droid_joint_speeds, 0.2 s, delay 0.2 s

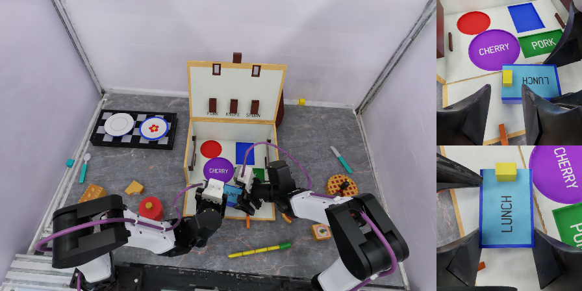R joints 25 97 37 13 -40 -34, 277 -63 38, 19 82 -55, 97 -23 0, 62. L joints -67 98 32 43 -52 -19, 262 11 88, 94 -21 -25, -22 -98 1, 40. Camera -83 -12 884, 55 3 -83, 8 -100 2

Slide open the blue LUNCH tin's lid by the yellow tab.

[0.00, 0.00, 0.00, 0.00, 0.00, 0.00, 0.76, 0.06, 0.10, 0.05, 0.04, 0.07, 0.03, 0.56]
